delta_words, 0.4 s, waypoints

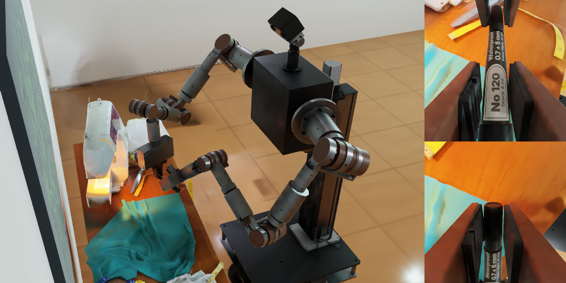R -218 1194 1518, 2 100 -3, 72 0 69, 13. L -169 1194 1464, -49 70 52, 73 0 69, 18. Base. Camera 1297, 0 56 83, 100 0 0

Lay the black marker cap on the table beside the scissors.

R left 9 up 2 away 8 tipaway 0 close 13 L right 0 tipaway 0 close 18 B500500500
